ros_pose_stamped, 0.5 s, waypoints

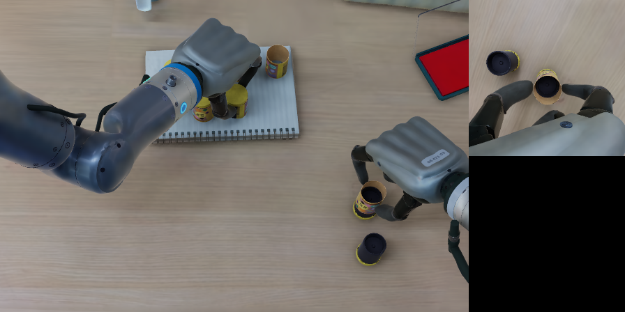R 305 -180 54, -9 22 -97, 90 44 1, 32, tips 15 55 144, 12 123 145, 1 82 87, -17 76 79, -36 79 73. L 447 -9 47, -13 -36 -93, 91 -41 4, 30, tips 12 54 145, 15 119 143, 21 79 98, 37 78 84, 54 84 80. Camera -8 2 879, 41 -1 -91, 0 -100 1
right_pose: {position: {x: 0.3053, y: -0.1795, z: 0.0543}, orientation: {x: -0.525, y: -0.843, z: -0.068, w: 0.098}}
right_gripper: {position: 0.0320}
right_thumb: {thumb_x: 0.0153, thumb_y: 0.0552, thumb_z: 0.1439}
right_index: {index_x: 0.0119, index_y: 0.1227, index_z: 0.1446}
right_middle: {middle_x: 0.0015, middle_y: 0.0821, middle_z: 0.0867}
right_ring: {ring_x: -0.0173, ring_y: 0.0756, ring_z: 0.0791}
right_little: {little_x: -0.0356, little_y: 0.0786, little_z: 0.0726}
left_pose: {position: {x: 0.4467, y: -0.0087, z: 0.0466}, orientation: {x: 0.827, y: 0.528, z: -0.152, w: 0.119}}
left_gripper: {position: 0.0296}
left_thumb: {thumb_x: 0.0121, thumb_y: 0.0541, thumb_z: 0.1451}
left_index: {index_x: 0.0146, index_y: 0.1195, index_z: 0.1430}
left_middle: {middle_x: 0.0213, middle_y: 0.0789, middle_z: 0.0978}
left_ring: {ring_x: 0.0372, ring_y: 0.0778, ring_z: 0.0840}
left_little: {little_x: 0.0538, little_y: 0.0838, little_z: 0.0805}

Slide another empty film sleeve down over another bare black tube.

right_pose: {position: {x: 0.3055, y: -0.1791, z: 0.0315}, orientation: {x: -0.526, y: -0.842, z: -0.070, w: 0.096}}
right_gripper: {position: 0.0255}
right_thumb: {thumb_x: 0.0153, thumb_y: 0.0551, thumb_z: 0.1439}
right_index: {index_x: 0.0119, index_y: 0.1228, index_z: 0.1446}
right_little: {little_x: -0.0356, little_y: 0.0786, little_z: 0.0727}
left_pose: {position: {x: 0.4437, y: -0.0070, z: 0.0478}, orientation: {x: 0.827, y: 0.529, z: -0.155, w: 0.114}}
left_gripper: {position: 0.0492}
left_thumb: {thumb_x: 0.0121, thumb_y: 0.0482, thumb_z: 0.1442}
left_index: {index_x: 0.0140, index_y: 0.1251, index_z: 0.1443}
left_ring: {ring_x: 0.0371, ring_y: 0.0778, ring_z: 0.0839}
